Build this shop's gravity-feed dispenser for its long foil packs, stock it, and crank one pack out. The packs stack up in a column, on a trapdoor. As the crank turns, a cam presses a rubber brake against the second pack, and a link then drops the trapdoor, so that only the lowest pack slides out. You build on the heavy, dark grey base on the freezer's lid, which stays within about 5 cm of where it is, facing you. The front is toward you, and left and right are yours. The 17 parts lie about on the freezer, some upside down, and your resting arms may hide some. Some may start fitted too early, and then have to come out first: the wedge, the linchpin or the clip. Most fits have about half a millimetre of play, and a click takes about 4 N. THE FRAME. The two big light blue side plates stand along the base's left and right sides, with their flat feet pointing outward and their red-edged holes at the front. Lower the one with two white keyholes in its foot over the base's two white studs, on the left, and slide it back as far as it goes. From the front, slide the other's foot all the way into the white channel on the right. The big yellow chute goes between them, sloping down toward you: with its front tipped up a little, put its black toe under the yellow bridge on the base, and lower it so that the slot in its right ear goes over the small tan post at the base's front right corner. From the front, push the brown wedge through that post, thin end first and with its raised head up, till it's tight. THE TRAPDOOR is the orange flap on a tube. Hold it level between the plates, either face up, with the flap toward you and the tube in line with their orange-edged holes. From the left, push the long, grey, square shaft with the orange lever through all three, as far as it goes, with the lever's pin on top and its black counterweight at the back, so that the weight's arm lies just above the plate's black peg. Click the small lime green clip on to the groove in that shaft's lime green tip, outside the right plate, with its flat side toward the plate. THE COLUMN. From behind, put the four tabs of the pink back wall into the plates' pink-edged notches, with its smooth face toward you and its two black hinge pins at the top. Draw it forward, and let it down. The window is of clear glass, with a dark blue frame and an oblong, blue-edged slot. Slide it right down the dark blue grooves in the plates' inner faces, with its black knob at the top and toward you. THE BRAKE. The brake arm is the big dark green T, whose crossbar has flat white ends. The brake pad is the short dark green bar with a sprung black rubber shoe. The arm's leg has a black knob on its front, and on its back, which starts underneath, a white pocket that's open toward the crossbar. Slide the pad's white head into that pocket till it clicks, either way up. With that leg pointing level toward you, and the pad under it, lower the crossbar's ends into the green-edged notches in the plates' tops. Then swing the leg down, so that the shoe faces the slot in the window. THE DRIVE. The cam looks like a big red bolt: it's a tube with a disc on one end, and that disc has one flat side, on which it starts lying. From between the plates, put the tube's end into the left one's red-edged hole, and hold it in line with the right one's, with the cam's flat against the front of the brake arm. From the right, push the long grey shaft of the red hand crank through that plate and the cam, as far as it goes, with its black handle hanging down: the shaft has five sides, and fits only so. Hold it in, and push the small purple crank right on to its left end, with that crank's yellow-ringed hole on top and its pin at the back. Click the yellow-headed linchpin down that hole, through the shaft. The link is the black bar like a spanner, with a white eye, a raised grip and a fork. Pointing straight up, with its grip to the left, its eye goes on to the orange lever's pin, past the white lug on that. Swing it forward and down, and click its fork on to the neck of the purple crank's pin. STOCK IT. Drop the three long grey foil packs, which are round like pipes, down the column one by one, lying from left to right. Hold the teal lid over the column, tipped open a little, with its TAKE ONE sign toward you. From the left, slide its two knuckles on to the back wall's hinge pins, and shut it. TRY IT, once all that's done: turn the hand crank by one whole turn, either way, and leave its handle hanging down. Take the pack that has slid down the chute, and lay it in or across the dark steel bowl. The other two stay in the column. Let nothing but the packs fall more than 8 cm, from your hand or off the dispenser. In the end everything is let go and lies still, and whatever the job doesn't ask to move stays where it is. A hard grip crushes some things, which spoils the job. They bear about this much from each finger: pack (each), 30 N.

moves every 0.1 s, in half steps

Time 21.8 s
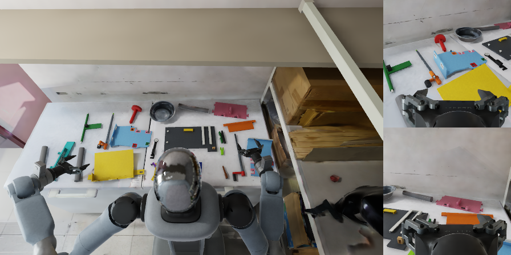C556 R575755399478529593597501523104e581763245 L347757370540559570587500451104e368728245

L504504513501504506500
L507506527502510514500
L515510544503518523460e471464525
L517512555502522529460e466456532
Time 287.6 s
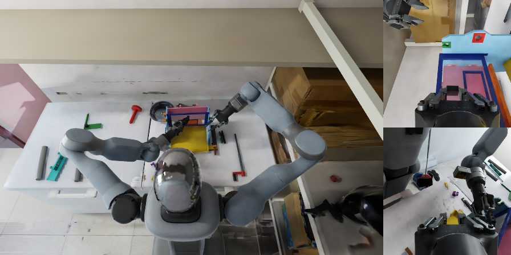C556 R517724396432569474435461566023e608667335 L493738427566501575498600500025e374682351

L500512500
L502506500
L502504500
L500504500
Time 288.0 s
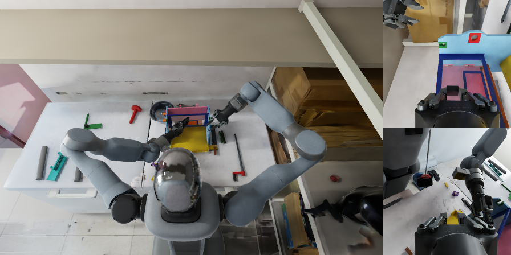C556 R517724396432569474435461566023e608667335 L493740427566502575498600500025e374683352

L500504500
hold
hold
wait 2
R512502518500508500500 L502502500500502500514
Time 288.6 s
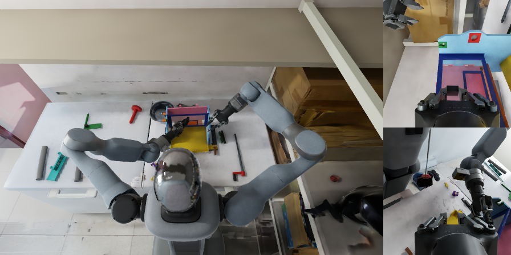C556 R517724396432569475436461566023e609667335 L494740427566501575498600500026e374684352

R522502535502516502500 L500502500500502500512
R538502551502522502540 L495500495500500500510
R545502558500524500540 L489498491
R541502556500524500540 L487494488
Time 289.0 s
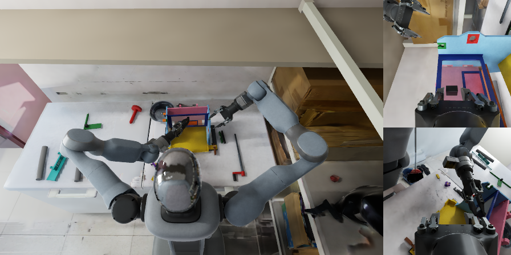C556 R523725406429569485446460574058e610668333 L493740426567501575498600500036e374683351

R544506550500522500540 L482494484
R552510549498522500539 L479496477
R550512549496522499525 L479500477
R545530542492520497511 L479498475
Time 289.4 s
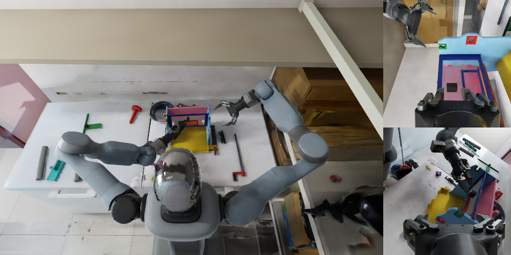C556 R533727416428569495458462582101e611669333 L489740421567501575498600500036e370683347

R540548537490518497500 L475496475
R534552531491516495500 L477496475
R529556524489514495500 L479502473499498494500
R526560521489512495500 L478506469495498489500e482510480
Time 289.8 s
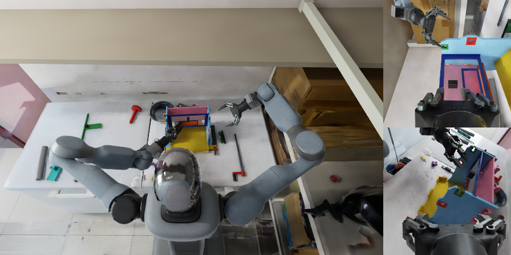C556 R539737421430571497466469589102e610671336 L484740416566500575500600500036e366684341

R524564517489510495500 L476512469493498491500
R522562515489510495500 L467510462492496487500
R523564513489510495500 L455510454490494483500
R521566511487510494500 L452518450488492482500
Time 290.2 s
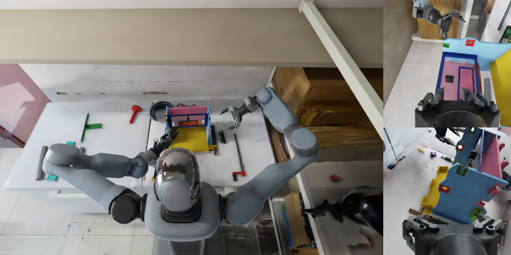C556 R543750424432574496471478593102e608674340 L476743408563498578510599495036e360688334

R521568511487510492500 L449518457488490480500
R521570511489510493500 L444520461487490478500
R521566507489510495500e496528520 L446520467488490480500
R522568505489510495500e496530520 L444520483488488482500
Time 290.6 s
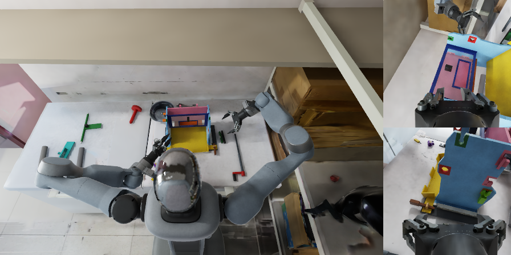C556 R547764426435576494477488596102e606679345 L465747401557496582525596488036e354694321

R520568504489510493500 L438522496486486482500e475528424
R520564504489508493500 L439520502488486484500e477526425
R520564503489508493500 L440518515488488486500
R522568503489510493500 L436518526488488486500
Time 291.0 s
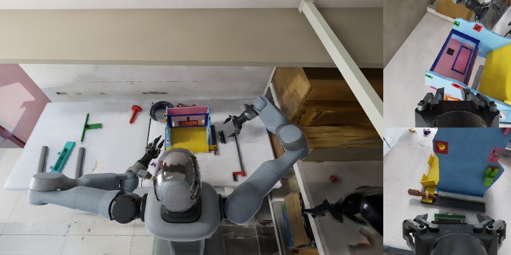C556 R551777426439579492482496598102e604683349 L453751402549498587537591481036e350698307

R520568503489510493500 L433516532490484487500e493514457
R512540502494506497500 L435518532490486487500e495514463
R504512501 L437516532490488487500
L433516534491486489500
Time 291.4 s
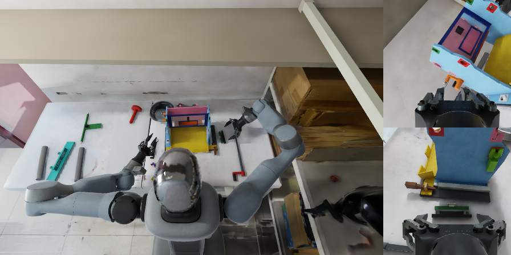C556 R553784426440580491485501599102e603686352 L440756408540502592547585478036e349701298

L435514532491486489500
L435514534490486487500
L435510534492488487500
L435510532491488489500
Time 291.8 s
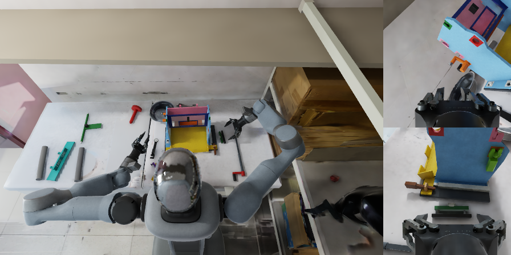C556 R553784426440580491485500599102e603686352 L427760414531507595557579476036e349704291

L431512532491486489500
L435510532494488487500e500506484
L434512530492488487500
L430512529492488487500
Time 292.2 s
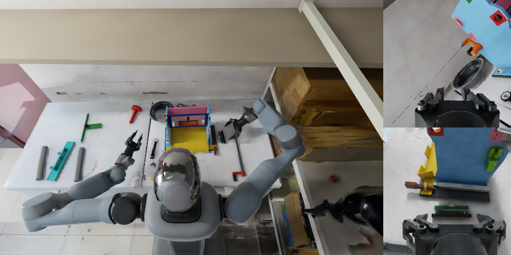C556 R553784427440580491485500599102e603686352 L414764420524512596566571475036e349707287

L432510528494488487500
Re493490505 L432510528491488489500
Re491488505 L430510527492488487500
L430506527494488487500
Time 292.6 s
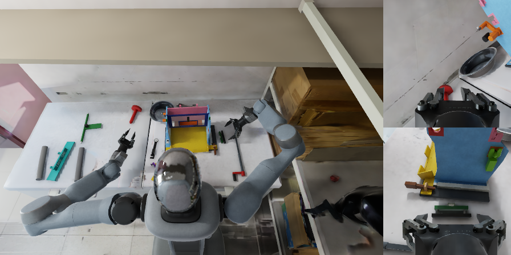C556 R553784427440580491486500599102e602685352 L401767425517517597574562476036e349709284

L430510525494490487500
L429508523494488487500
L427510523491488489500
L429508521492490487500
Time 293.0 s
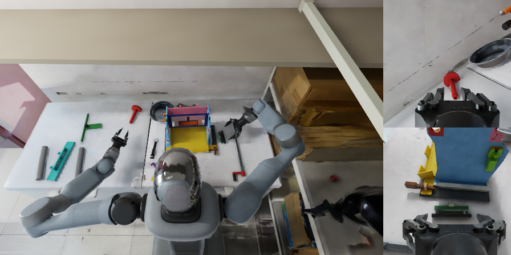C556 R553784427440580491486500599102e602685352 L388771430512523597582553477036e349710283

L423508522494488487500
L425508521494488487500e499494506
L429506519494490487500
L429508517494490487500
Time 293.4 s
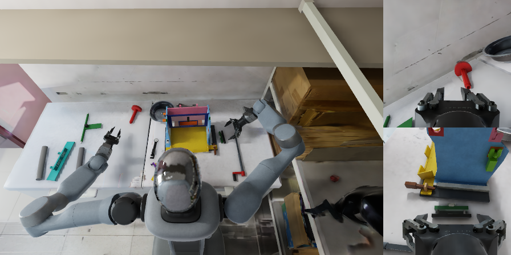C556 R553784427440580491486500599102e602684352 L373773433507528596588543481036e349709283

L425512517494488487500
Re491490505 L427506519494488487500
Re491488505 L427504517494490487500
L426504515494490487500
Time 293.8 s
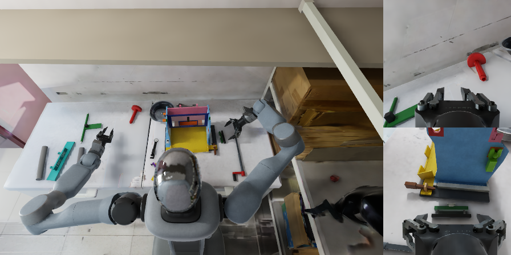C556 R553784427440580491485500599102e601683353 L360777436503533594594532485036e349708285

L424506515494488487500
L424506515494488487500
L426506513494490487500
L422508508494488487500
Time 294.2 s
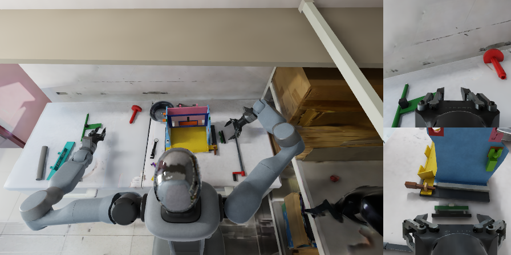C556 R553784426440580491486500599102e601683353 L345778438500538592597521491036e349706289

L421508506494488487500
L425508507494488487500
L421508506494488487500
L423508504492488487500
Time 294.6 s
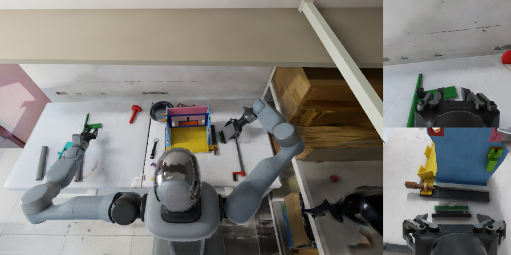C556 R553784427440580491486500599102e601683353 L333780440498542591599511497036e349703293

L425510501491488489500
L452506500497492494500
Re491490505 L460506499497494496500
Re491490505 L462508497497494494500
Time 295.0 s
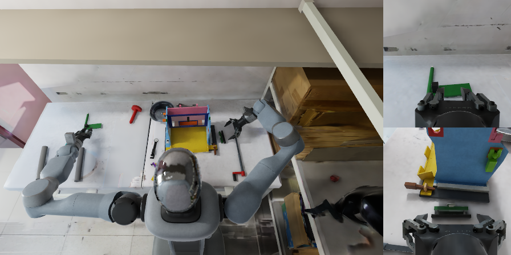C556 R553784427440579491486500599102e600682353 L322782440495547588600503504036e349700299

L460504499499494494500
L468506498497494496500
L474502499498496498500
L482500500499498496500
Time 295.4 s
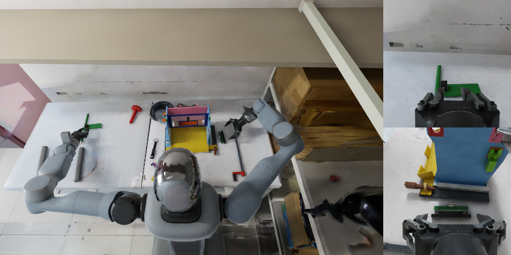C556 R553784427440580491485500599102e600682354 L317783440494549587600500507036e349699302

L480502497
L482500500500496498500
L484502500
L484502500498498498500
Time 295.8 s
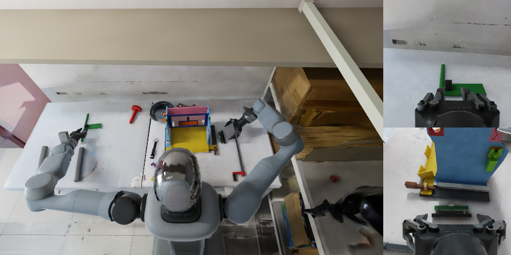C556 R553784427440580491486500599102e600682354 L314783440494550587600498509036e349698304

L486500500
L490498499
hold
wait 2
R482524498 L495514522
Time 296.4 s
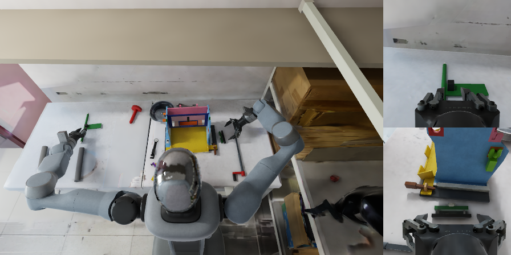C556 R553784427440580491486500599102e600682354 L313783440494550586600497509036e349698305

R466546496500502498500 L491530543
R473540489 L494524531
R481530490 L487520521
R480532496 L488518529
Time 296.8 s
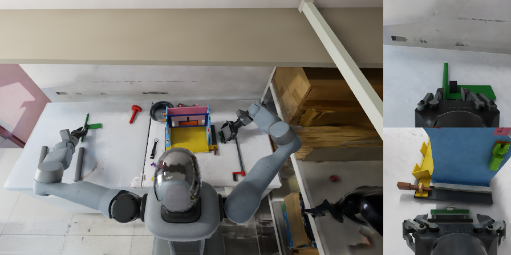C556 R547791427441580493487499599102e598683356 L311789448494551586600497509036e353697318

R481530492 L498512530
R489520493 L494506517
R496510498 L491502507
R498506498 L497498506
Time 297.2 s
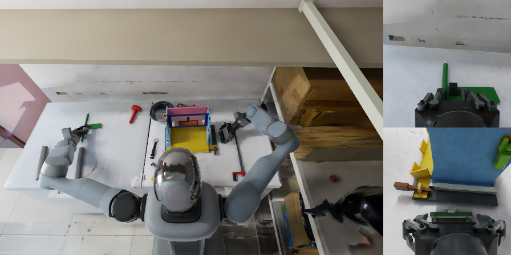C556 R545794426441580492486500599102e597685357 L311791451494551586600497509036e354698324

R500504498498500500460 L499496504502498500464
R500504498498500500460 L502496502502498500464
R500500498500500500460 L504496502502500500476
R500500498500500500460e507506495 L500496502502500500483
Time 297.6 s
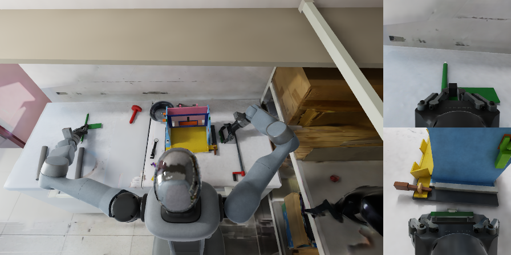C556 R545795426441580492486500599088e597685357 L311791451493550586600498509018e354698324

R500500498500500500460 L498496500500500500483
R500500500500500502460 L498498500500500500483
R502496500 L498494502
R502492500 L500490500
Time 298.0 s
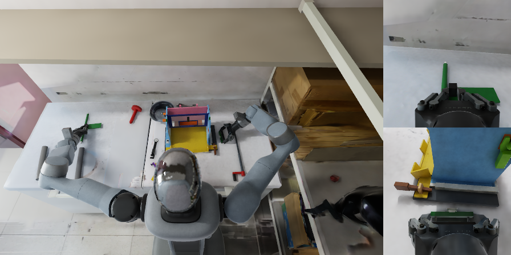C556 R545795426440580491486500599088e597685357 L311790451493550586600498509018e354698323

R500480500 L500478500
R502468502 L502472500
R500464502 L502470500
R500466502 L502472500
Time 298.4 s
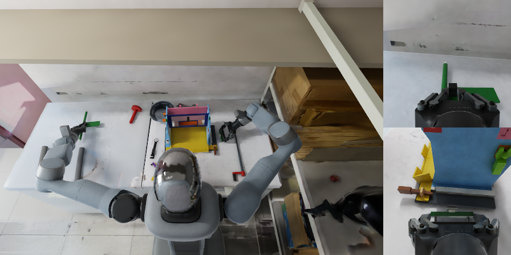C556 R545789426441580491486501599088e598683355 L311784451493550586600498509018e353696320

R500478500 L502484498
R500492500 L502496500
L502504498
L500504498
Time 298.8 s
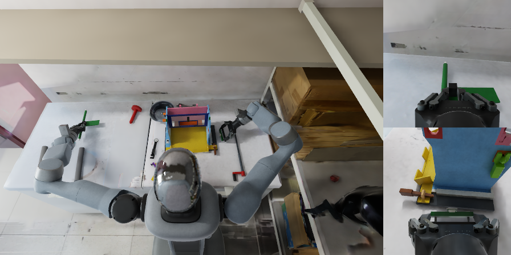C556 R545788425440580491486500599088e599682355 L311782451493550587600497509018e353695319

L500504498
L500504498
hold
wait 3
R496480516504502501490 L522488501505502495490
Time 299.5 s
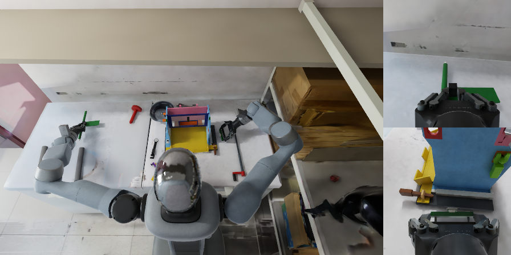C556 R545787426440580492486500599088e599681354 L311782451494550586600497509018e353695318

R494462531508504501490 L542476501509506489490
R490444545512504503490 L559468499514510486490
R490440547512506503490 L564460500516510484490
R492440547512506502490 L566462500514510484490
